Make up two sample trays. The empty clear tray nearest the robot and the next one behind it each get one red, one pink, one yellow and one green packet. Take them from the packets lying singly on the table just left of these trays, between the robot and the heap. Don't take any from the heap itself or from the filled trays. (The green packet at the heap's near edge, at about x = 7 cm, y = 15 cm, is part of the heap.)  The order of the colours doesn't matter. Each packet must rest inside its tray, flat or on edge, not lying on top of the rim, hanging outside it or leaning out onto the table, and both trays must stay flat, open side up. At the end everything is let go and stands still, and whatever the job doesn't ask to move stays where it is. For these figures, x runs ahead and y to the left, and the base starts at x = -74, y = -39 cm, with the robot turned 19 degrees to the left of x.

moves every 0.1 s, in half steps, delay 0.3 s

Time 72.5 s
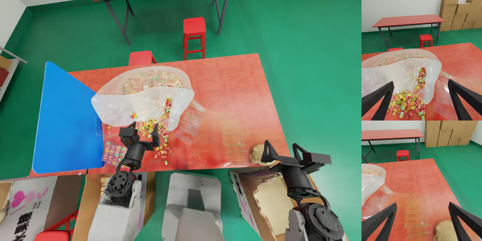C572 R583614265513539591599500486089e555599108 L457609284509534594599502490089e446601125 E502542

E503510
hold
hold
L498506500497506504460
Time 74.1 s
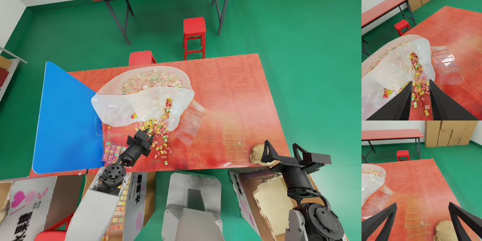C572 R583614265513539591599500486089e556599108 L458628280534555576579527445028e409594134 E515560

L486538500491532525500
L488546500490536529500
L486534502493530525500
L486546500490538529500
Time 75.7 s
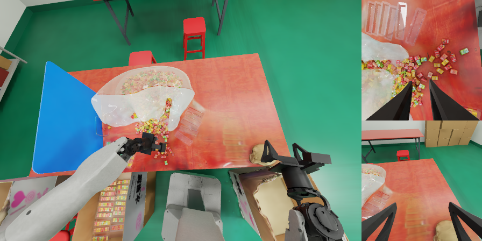C572 R582614265513539591599500486089e556599109 L454666272526595518480523405028e379580179 E515560

L499538508491534523500
L501534506491530521500
L503524510496522516500
L501514508497514510500
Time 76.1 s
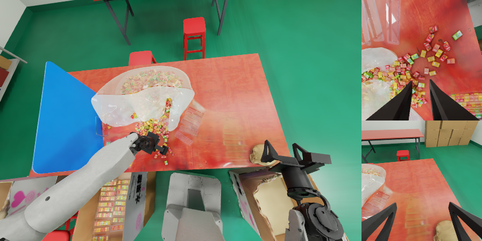C572 R582614265513539591599500486089e556599109 L452675271511599506455511411028e382581188 E515560

L499508506497510508500
L498506502499506504500
L502504502500504502500
hold
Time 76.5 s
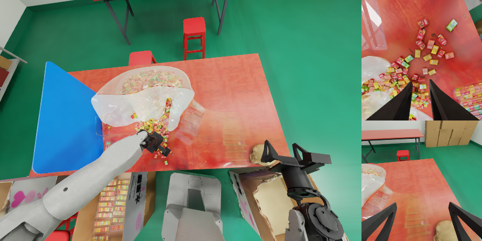C572 R582614265513539591599500486089e556599109 L451680271502600501442502418028e387583193 E515560

hold
L502496500
hold
hold
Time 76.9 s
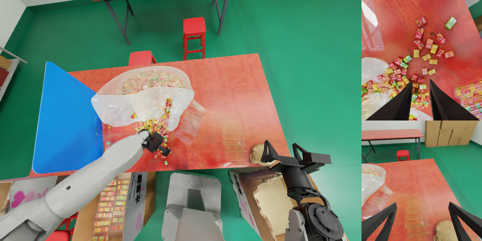C572 R582614265513539591599500486089e556599109 L451682271500600500441500419028e388584194 E515560

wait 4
L506506497500506500506
L515514494500510500506
L528530484500516500496
L539540479500520500495
L551556469498526500500
L557566467500528498500
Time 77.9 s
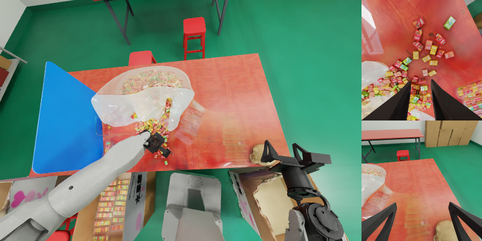C572 R582614265513539591599500486089e556599109 L453684270499600500436500423032e389585195 E515560

L550558475500524498500
L537548481498520498500
L523534493500512500500
L514526500502508500500
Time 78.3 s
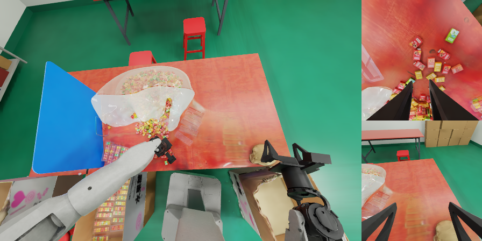C572 R582614265513539591599500486089e556599109 L461695264499600500423500436027e395589195 E515560

L508518501
L504514501
L502510500500502500500
L504508499
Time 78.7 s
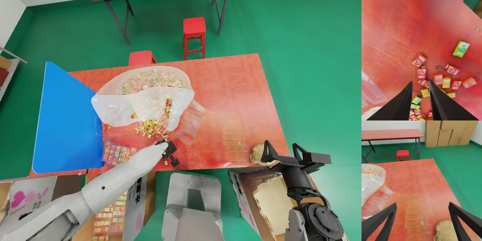C572 R582614265513539591599500486089e556599109 L466702262500600500418500443027e400592196 E515560

L506504501
L504504503
hold
hold
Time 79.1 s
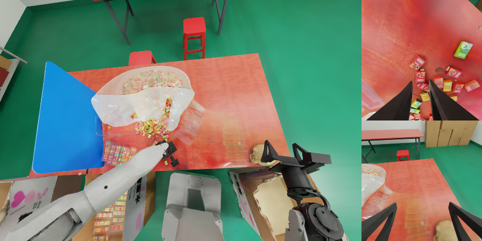C572 R582614265513539591599500486089e556599109 L466705261499600500417499444027e401593196 E515560

hold
hold
hold
hold
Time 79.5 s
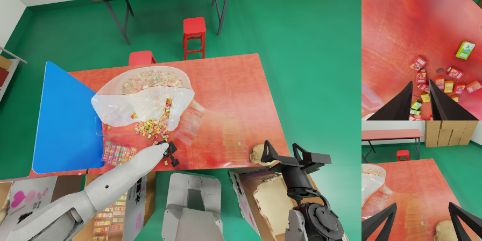C572 R582614265513539591599500486089e556599109 L466706262499600500417499444027e402593196 E515560

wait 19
L498504500
L496512499500502500500
L496516499
L496516499
L500510500500502500500
L502506502
L502502502500502500484
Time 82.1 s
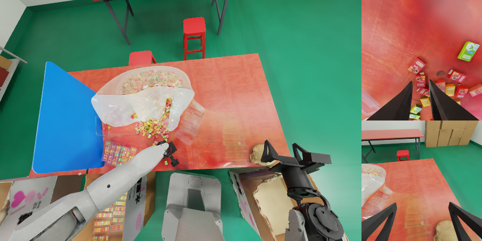C572 R582614265513539591599500486089e556599109 L465708262500600500417500445027e403593196 E515560

L500500502500500500484
L500496500500500500491
hold
hold
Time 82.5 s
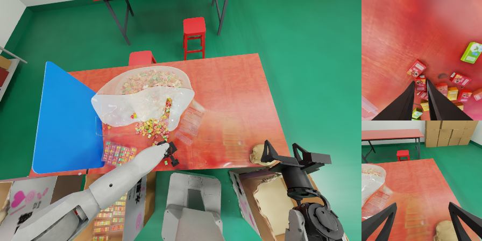C572 R582614265513539591599500486089e556599109 L466710262500600500416500446018e404594197 E515560

hold
L496486497500500500507
L492476497
L498468498500498500500
L499468504500494500500
L528466520500486500500
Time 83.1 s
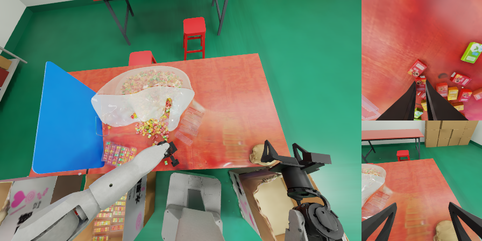C572 R582614265513539591599500486089e556599109 L466709262500600500416500446015e404594197 E515560

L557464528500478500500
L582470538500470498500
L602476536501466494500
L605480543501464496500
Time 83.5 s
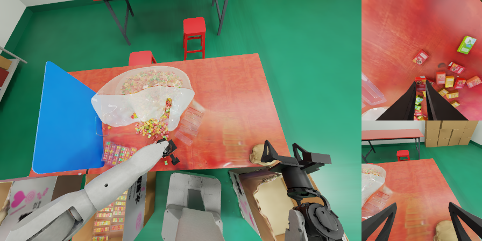C572 R582614265513539591599500486089e556599109 L466703264498600500419498441015e403593197 E515560

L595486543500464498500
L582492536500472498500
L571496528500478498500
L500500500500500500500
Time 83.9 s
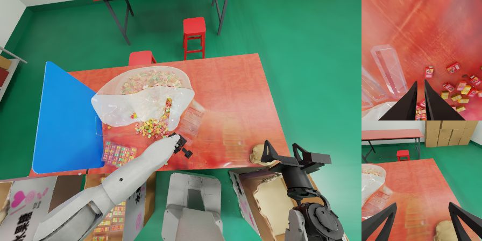C572 R582614265513539591599500486089e556599109 L483700271499600500435500424012e416598200 E515560

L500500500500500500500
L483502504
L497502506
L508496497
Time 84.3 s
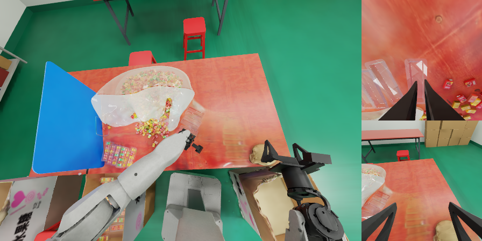C572 R583614265513539591599500486089e556599108 L495699276501600501442501418012e426601203 E515560

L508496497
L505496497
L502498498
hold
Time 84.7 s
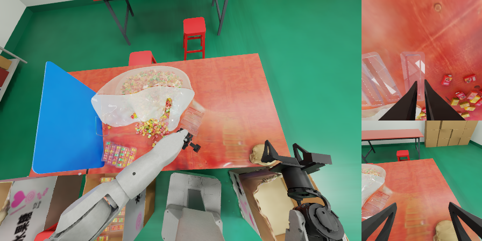C572 R583614265513539591599500486089e556599108 L492700276500600501444500417012e425601203 E515560

L489498488500502500517
L477500477498506500517
L460500468498510500511
L435508461498514502500
L431512460500516502500
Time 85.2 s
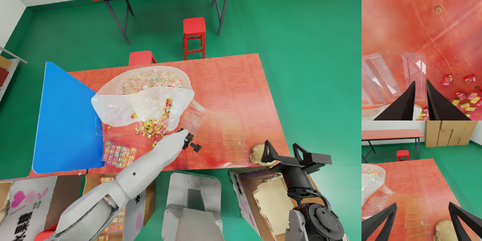C572 R583614265513539591599500486089e556599108 L493699276501600501443501418023e424600202 E515560

L434514465500516502500
L455516476500512500500
L466520485500510500500
L489514494500508500500
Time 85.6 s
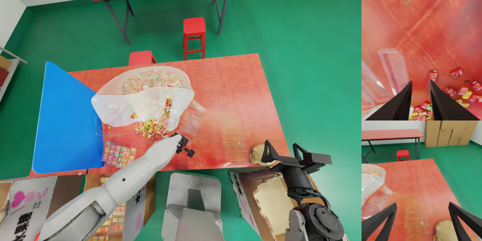C572 R583614265513539591599500486089e556599108 L483700270500600501436501423029e416599199 E515560

L502510500
L501506504
L504506503500504500500
L502504500
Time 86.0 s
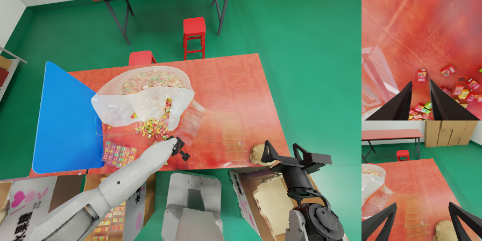C572 R583614265513539591599500486089e556599108 L478703267501600501431501427029e412598197 E515560

L496504499
L497500504
L499500504
L499498504
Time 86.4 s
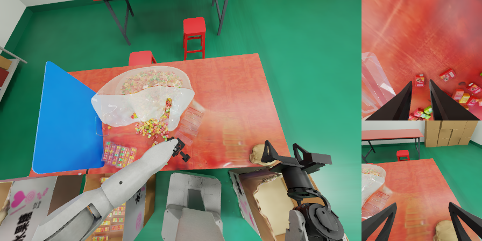C572 R583614265513539591599500486089e556599108 L479705266500600500430500428029e413598197 E515560

L499498504
L499496504
L499496504
L499496504
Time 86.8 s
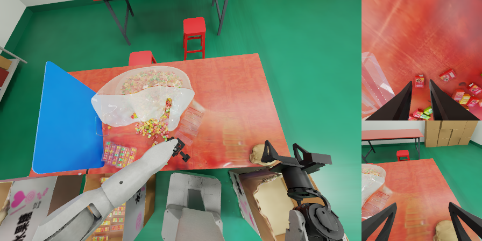C572 R583614265513539591599500486089e556599108 L479706266500600500430500428029e413598197 E515560

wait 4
L495506503
L493512509500502500500
L490516511
L493514509500502502500
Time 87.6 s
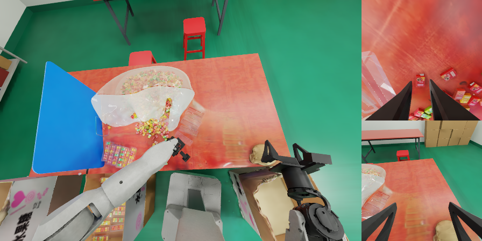C572 R583614265513539591599500486089e556599108 L479706266500600500430500429029e413598197 E515560

L497510504500504500500
L500508500
L500504498498502500483
L498500500498500502483
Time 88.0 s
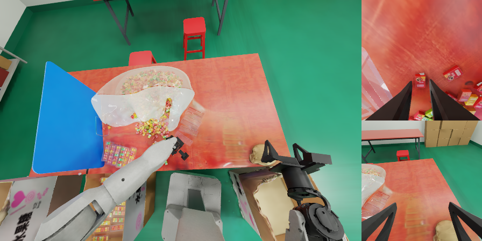C572 R583614265513539591599500486089e556599108 L477709268500600500429500430029e415598199 E515560

L502496500500500500490
L502496498
hold
hold
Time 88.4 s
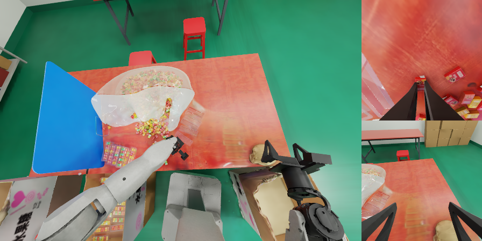C572 R583614265513539591599500486089e556599108 L477710269500600500428500431012e415599199 E515560

hold
L498498498500500500507
L496488497
L492478497
L496468499
L496468501500496502500
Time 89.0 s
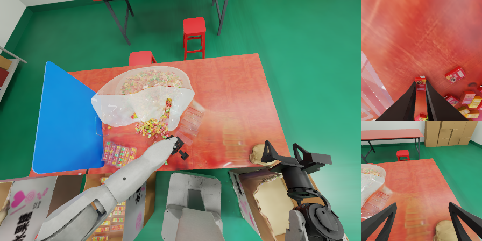C572 R583614265513539591599500486089e556599108 L477710269500600500428500431015e415598199 E515560

L522464513500490500500
L551458525500484500500
L574464532500478498500
L596472533501476496500
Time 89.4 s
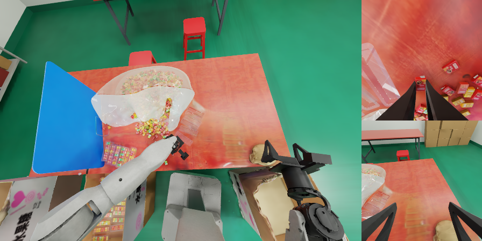C572 R583614265513539591599500486089e556599108 L477705269499600500429499430015e414598199 E515560

L588480536503478496500
L569488530500482498500
L544500520500488498500
L526508516500490500500
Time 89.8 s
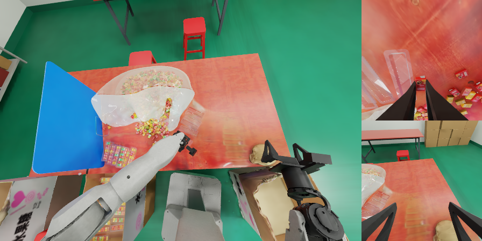C572 R583614265513539591599500486089e556599108 L489700273499600500439499421015e421600201 E515560

L513512510
L511510506
L507506505
L506504503500502500500
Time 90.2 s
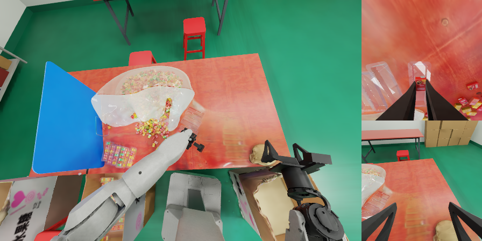C572 R583614265513539591599500486089e556599108 L497701276500600500445500416015e430602204 E515560

L502504502
L501502504
hold
L504496503
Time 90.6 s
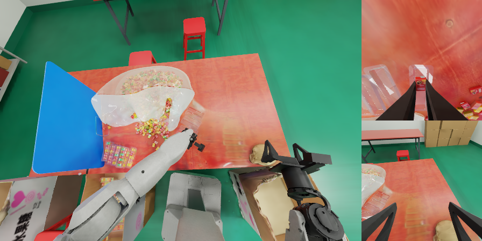C572 R583614265513539591599500486089e556599108 L498703277500600500446499416015e432602204 E515560

L503496505
L501496504
L502496502
hold
hold
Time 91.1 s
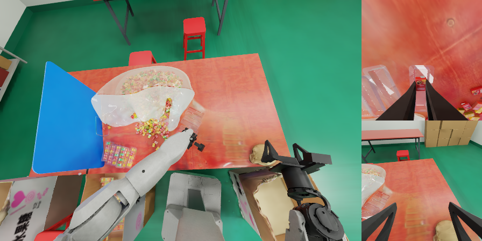C572 R583614265513539591599500486089e556599108 L498703277500600500446499416015e433602204 E515560

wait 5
L499508494
L496518487
L495520491
L496514499498502500500
L500510502
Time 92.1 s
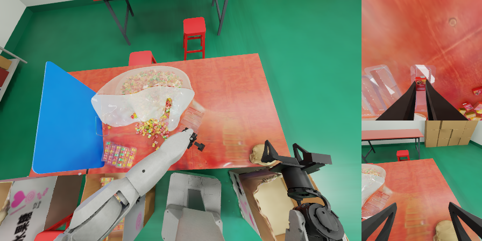C572 R583614265513539591599500486089e556599108 L498704278500600500446500416015e433602204 E515560

L502508498
L502504498500500500514
L502500498500500500506
hold
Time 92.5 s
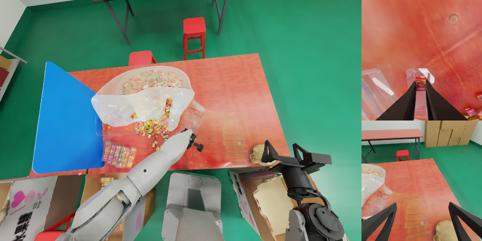C572 R583614265513539591599500486089e556599108 L497707277500600500445500416015e434602204 E515560

hold
hold
hold
hold
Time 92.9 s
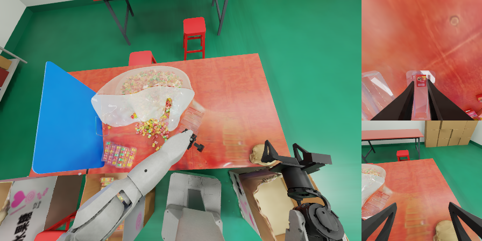C572 R583614265513539591599500486089e556599108 L498708277500600500445500417022e435602204 E515560

L494488497
L491478495
L485472490500506500508
L475472491502508502508
L448478479502522502505
L430482464500534502500
L401490454499544504500
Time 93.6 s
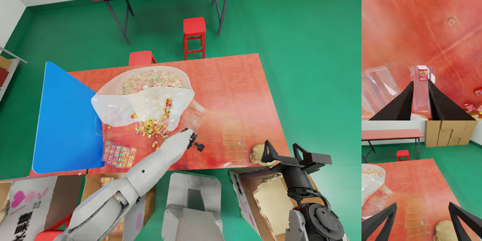C572 R583614265513539591599500486089e556599108 L498703278501600501443501418026e431601204 E515560

L387492456501548504500
L417496473501532504500
L415496470501534504500
L421494461502546500500
